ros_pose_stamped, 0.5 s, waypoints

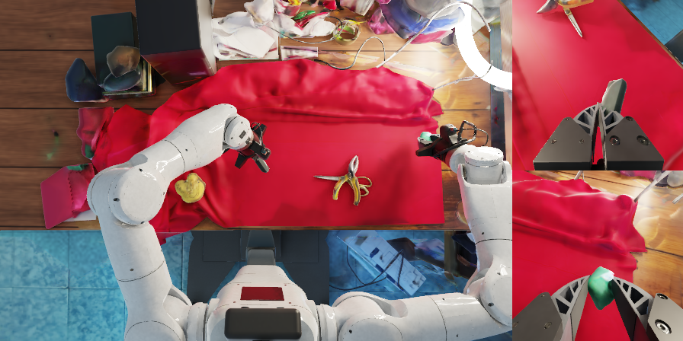R 436 -521 69, 43 12 -89, 26 -96 0, 30. L 384 6 68, -22 -34 -91, -85 53 1, 4. Camera 302 5 1123, 3 1 -100, 1 -100 -1
right_pose: {position: {x: 0.4362, y: -0.5212, z: 0.0689}, orientation: {x: -0.964, y: -0.129, z: -0.230, w: 0.033}}
right_gripper: {position: 0.0298}
left_pose: {position: {x: 0.3838, y: 0.0056, z: 0.0679}, orientation: {x: 0.474, y: -0.856, z: 0.097, w: 0.182}}
left_gripper: {position: 0.0043}

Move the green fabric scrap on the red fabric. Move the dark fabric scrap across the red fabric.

right_pose: {position: {x: 0.4361, y: -0.5211, z: 0.0688}, orientation: {x: -0.964, y: -0.129, z: -0.231, w: 0.033}}
right_gripper: {position: 0.0000}
left_pose: {position: {x: 0.3840, y: 0.0053, z: 0.0666}, orientation: {x: 0.473, y: -0.857, z: 0.098, w: 0.181}}
left_gripper: {position: 0.0444}
